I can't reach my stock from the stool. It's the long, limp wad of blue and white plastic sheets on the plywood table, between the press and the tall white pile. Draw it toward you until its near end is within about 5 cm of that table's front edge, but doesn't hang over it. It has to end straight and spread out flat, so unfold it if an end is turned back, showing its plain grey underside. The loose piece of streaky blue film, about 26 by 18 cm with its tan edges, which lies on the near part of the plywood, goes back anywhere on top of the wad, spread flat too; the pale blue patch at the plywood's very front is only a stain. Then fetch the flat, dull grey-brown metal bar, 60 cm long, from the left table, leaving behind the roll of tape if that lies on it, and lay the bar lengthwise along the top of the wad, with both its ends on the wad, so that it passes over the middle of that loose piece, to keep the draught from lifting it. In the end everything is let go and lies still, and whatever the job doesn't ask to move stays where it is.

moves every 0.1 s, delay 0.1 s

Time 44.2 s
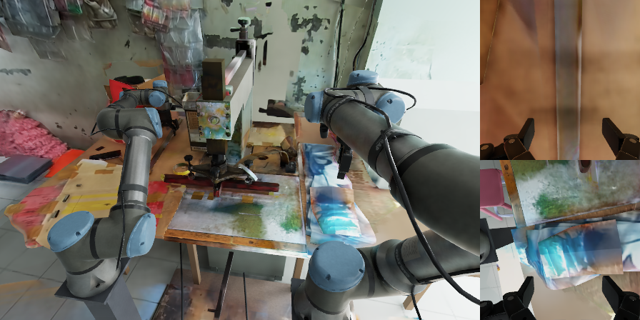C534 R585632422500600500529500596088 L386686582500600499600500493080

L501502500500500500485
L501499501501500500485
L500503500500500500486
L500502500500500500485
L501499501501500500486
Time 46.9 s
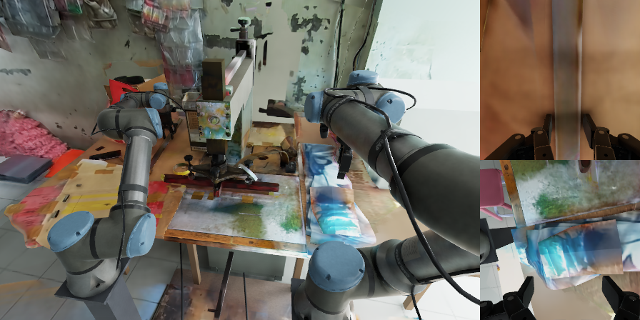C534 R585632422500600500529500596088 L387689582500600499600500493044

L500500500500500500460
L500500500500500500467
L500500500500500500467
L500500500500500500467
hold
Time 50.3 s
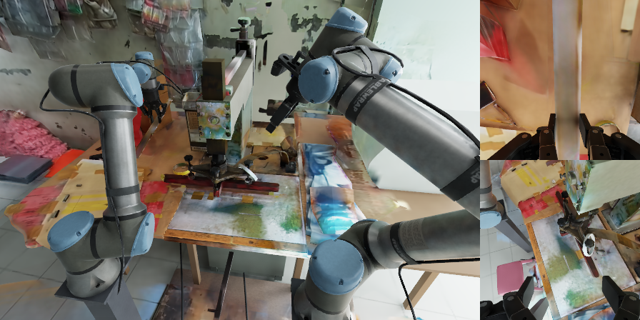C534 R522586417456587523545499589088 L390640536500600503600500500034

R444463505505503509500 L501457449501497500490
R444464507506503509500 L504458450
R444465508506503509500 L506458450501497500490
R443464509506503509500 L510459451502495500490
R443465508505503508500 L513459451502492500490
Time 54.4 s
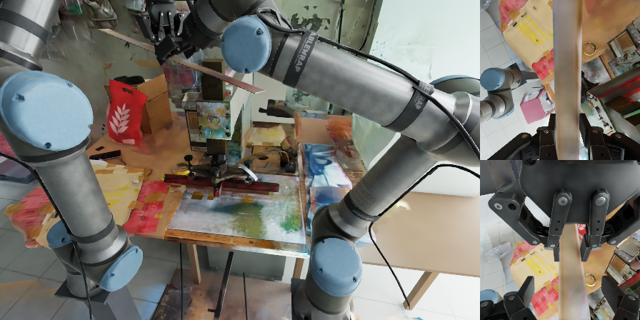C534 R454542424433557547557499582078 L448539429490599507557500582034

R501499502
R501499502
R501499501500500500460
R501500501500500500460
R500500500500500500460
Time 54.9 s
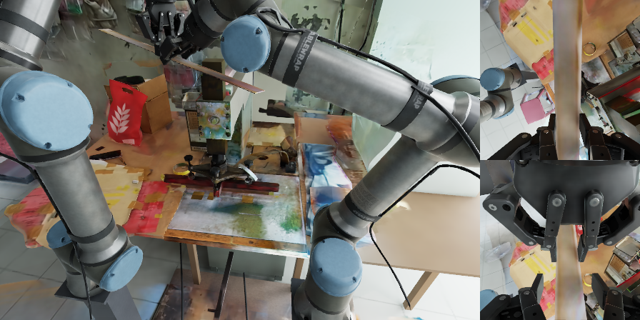C534 R454542425433557547557499582057 L448539429490599507557500582034

R500500500500500500460
R500500499500500500466
R500500499500500500466
R500500499500500500466
hold
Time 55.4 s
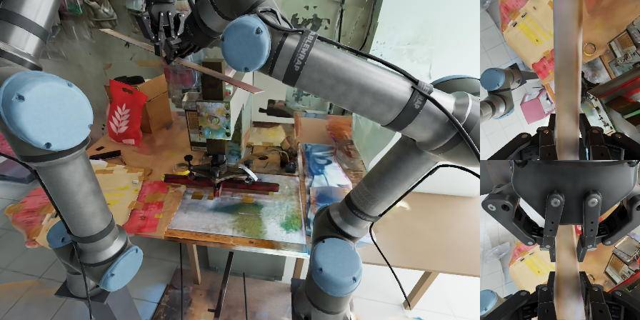C534 R454542425433557547557499582035 L448539429490599507557501582034

hold
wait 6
L500499500500500500530
L500499500500500500530
L500498500500500500530
L500498500500500500523
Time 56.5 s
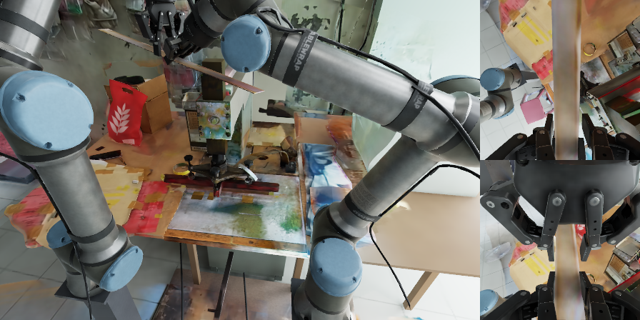C534 R454542425433557547557499582035 L448539429490599507557500582053

L490483492500500500511
L479469484
L467462475
L462467472
L474481481
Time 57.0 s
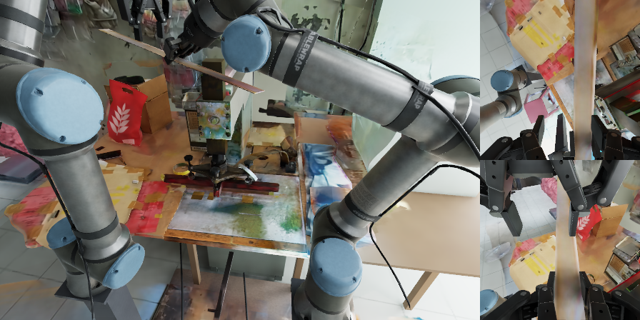C534 R454542425433557547557499582035 L440529423490599507557500582064

L489491491
hold
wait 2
R507498507500502501490
R526493524500508501490
R555484546501516502490
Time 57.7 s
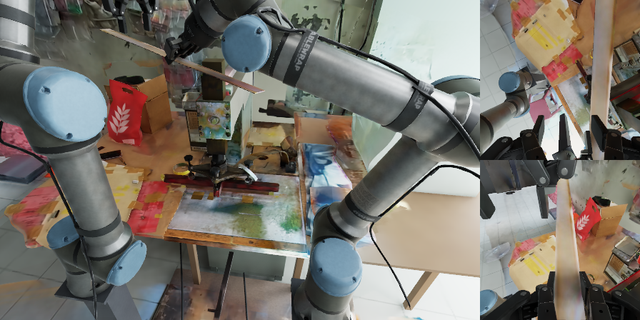C534 R456542427434557548559500581035 L436525419490599507557500582064

R586476563502523502490
R613469568503529502490
R633467563503533502490
R646465551504535502490
R648466534504534502490
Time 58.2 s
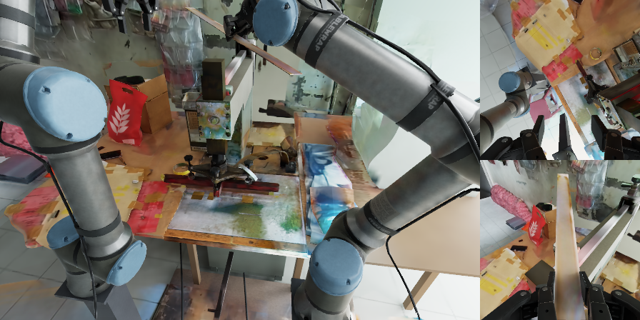C534 R501531455458554573586499551035 L436525419490599507557500582064

R641468517504532502490
R622473502503528501490
R595479494502522501490
R560486493501514500490
R527493496501506500490
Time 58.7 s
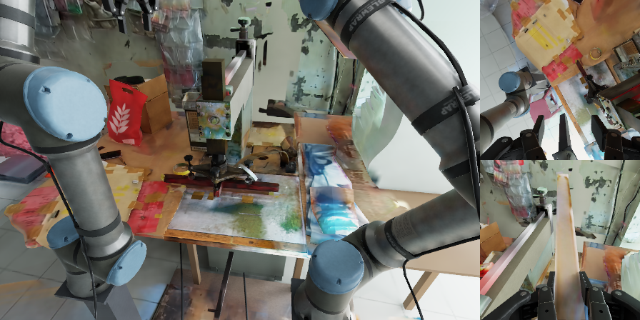C534 R556519462493549587600500508035 L436525419490599507557500582064

R506498499
hold
hold
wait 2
R500502503
R498509511
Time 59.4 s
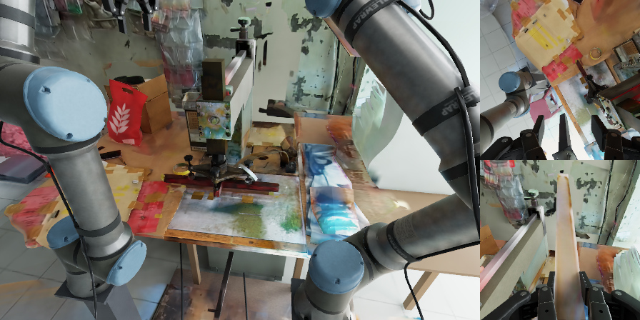C534 R560518461496549587600500505035 L436525419490599507557500582064

R495521523499501500490
R492535535498501500490
R492548544497502499490
R495561551497502499490
R499574555496502499490
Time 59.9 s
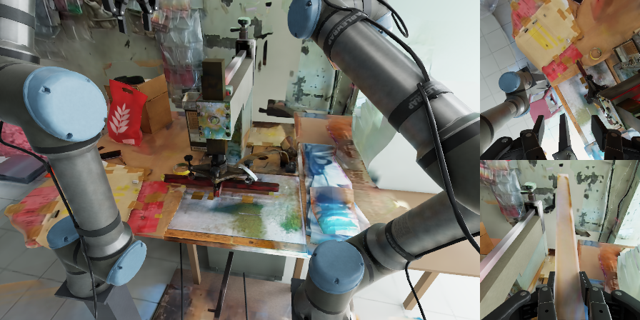C534 R557531474497550586600499504035 L436525419490599507557500582064

R504586556496502499490
R510597554496502499490
R517606549496503499490
R524614540495503500490
R530618529495503500490
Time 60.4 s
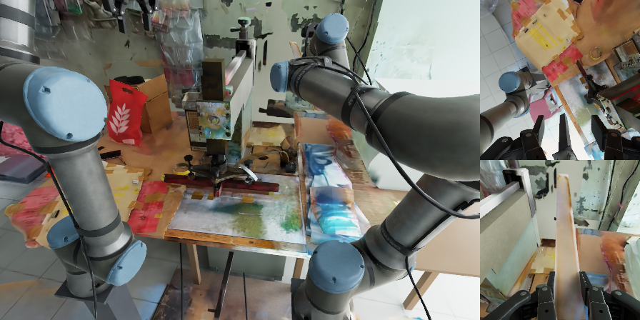C534 R561573499501555583600498500035 L436525419490599507557500582064

R536620517495503500490
R540619505496503500490
R541614493496503500490
R542609481496503501490
R540600471495503501490
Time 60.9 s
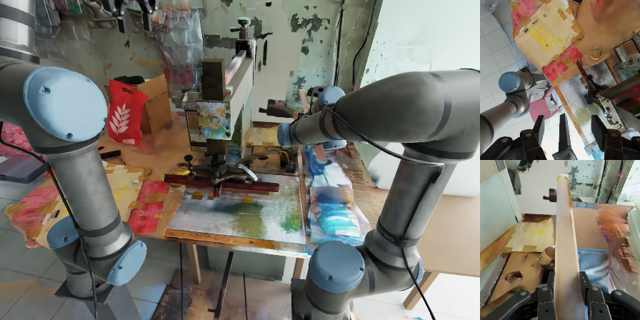C534 R579632502505561579600498495035 L436525419490599507557500582064

R538591463496503501490
R534580458496502501490
R530568456497502501490
R525556457497502501490
R520545461498502501490
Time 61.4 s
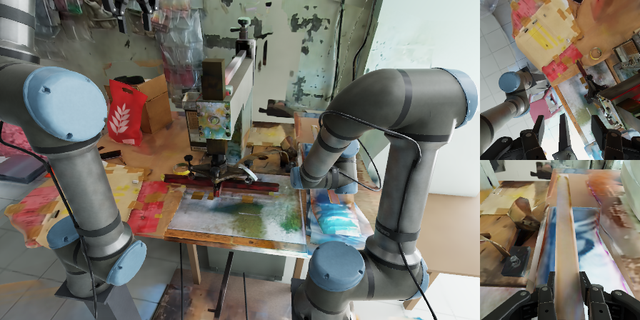C534 R594664486507565575600499491035 L436525419490599507557500582064

R515534467498502501490
R511524475
R506514484
R503507493
R500502498
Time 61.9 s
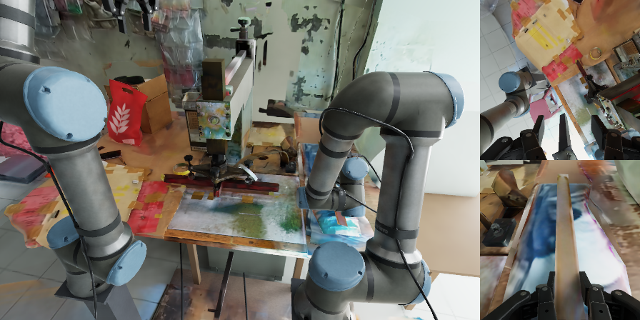C534 R600677474508567574599500489035 L436525419490599507557500582064

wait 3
R500501500
R500502500499500500490
R500504500
R500504500
R500502501499500500490
R500502500
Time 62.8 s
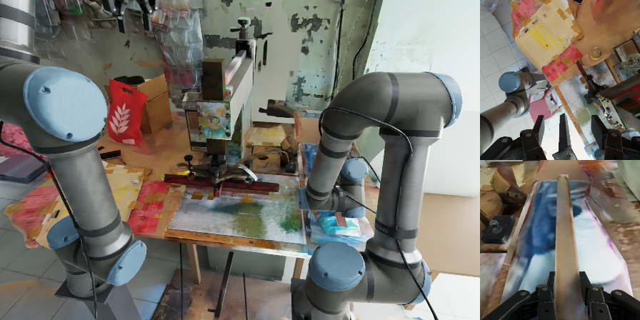C534 R600678474508568573599500489035 L436525419490599507557500582064

R500502500
R500502500
R500503500499500500490
R500504500
R500504500
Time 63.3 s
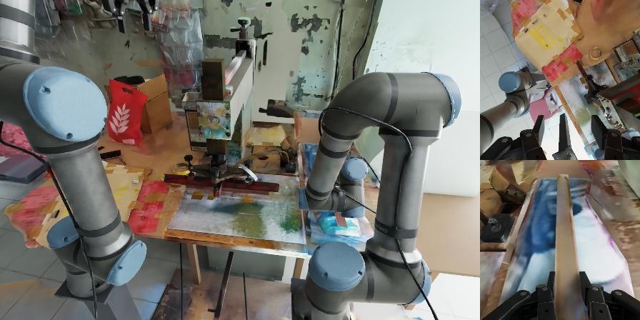C534 R600679473508569572599500489035 L436525419490599507557500582064

R500502501499500500490
hold
hold
hold
hold
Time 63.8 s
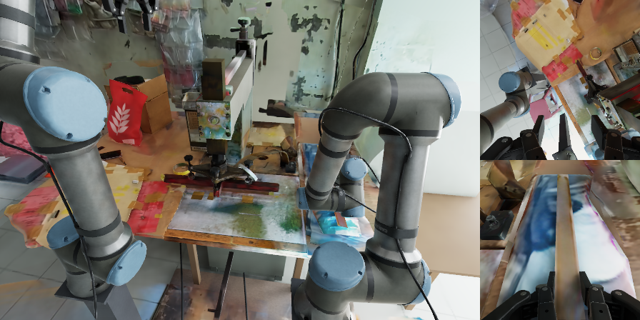C534 R600680473508570571599500489035 L436525419490599507557500582064

hold
hold
R500500500500500500517
R500500500500500500517
R500499500500500500517
R501498500500500500510
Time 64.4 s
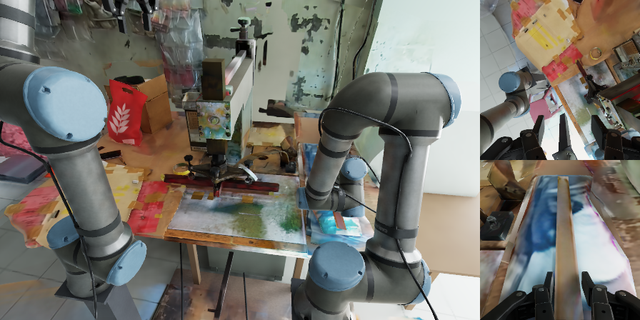C534 R600680474508570571599500489046 L436525419490599507557500582064

R499485494
R498473488
R497458478496500501500
R497454474491500502500
R496447469487501502500
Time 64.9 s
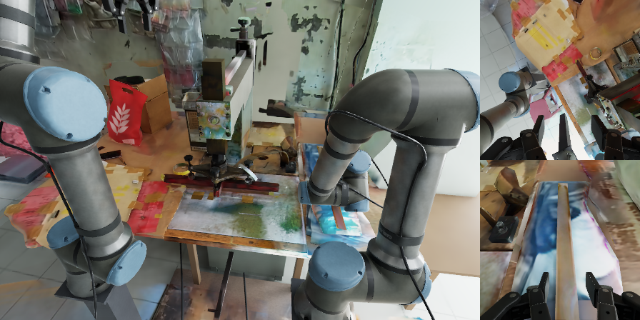C534 R599667467507573568599500489051 L436525419490599507557500582064

R495445469486501502500
R495443468485501502500
R495443468485501503500
R497464479491501502500
R498485491497501501500
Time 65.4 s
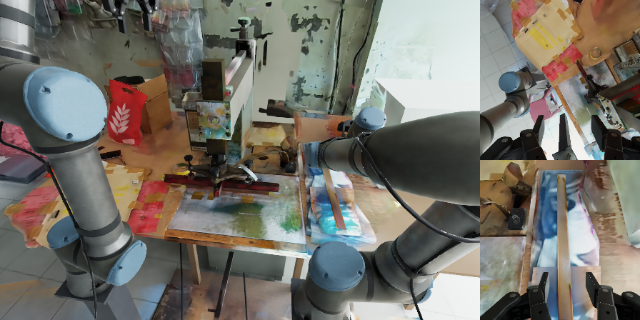C534 R597642453506587550599500488051 L436525419490599507557500582064

R499502500
R500502500
hold
hold
hold
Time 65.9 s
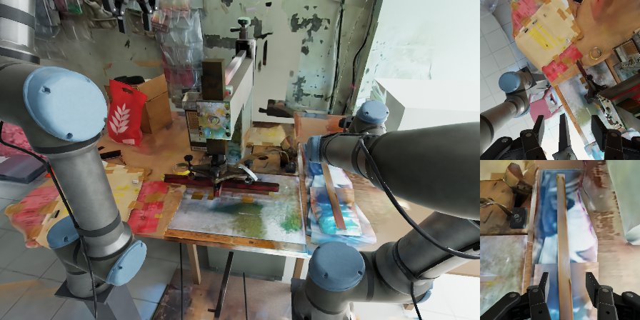C534 R597643453506586550599500487051 L436525419490599507557500582064

hold
hold
hold
hold
hold
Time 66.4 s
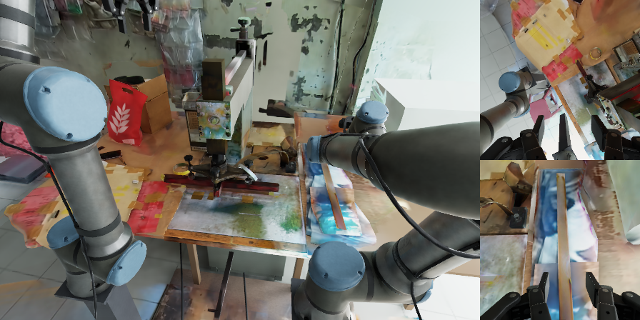C534 R597643453506586550599500487051 L436525419490599507557500582064

hold
hold
hold
hold
hold
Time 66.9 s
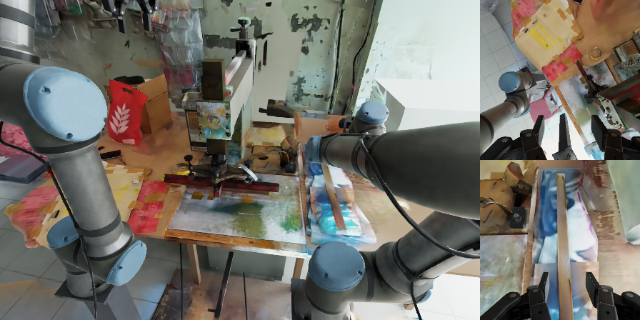C534 R597643453506586550599500487051 L436525419490599507557500582064

done
